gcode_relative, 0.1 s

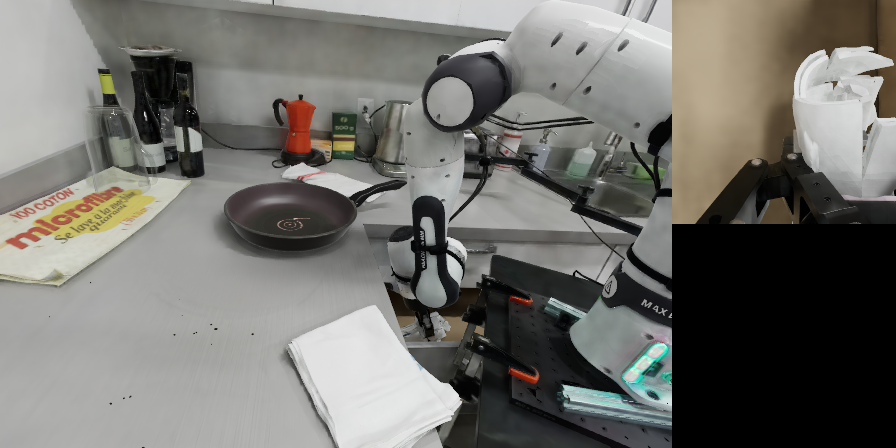R 290 -221 133, -34 -19 -92, -51 86 1, 50. Camera 281 536 805, 35 -82 -45, -90 -43 9

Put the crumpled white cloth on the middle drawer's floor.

G91 G1 X-0.1 Y-1.0 Z-8.7 A0.0 B-0.2 C0.0 S10.6
